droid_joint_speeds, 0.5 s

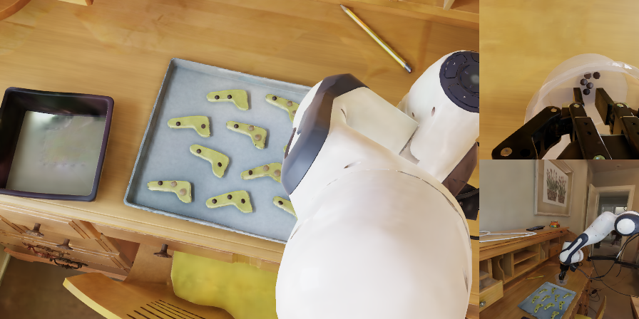R joints -7 44 -13 -100 21 149 -29, 656 -219 16, 13 -1 -99, 5 100 -1, 16. Camera 323 -14 843, 36 3 -93, 8 -100 0

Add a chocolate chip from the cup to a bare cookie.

[-0.01, 0.00, 0.01, 0.00, 0.00, 0.00, 0.00, 0.82]
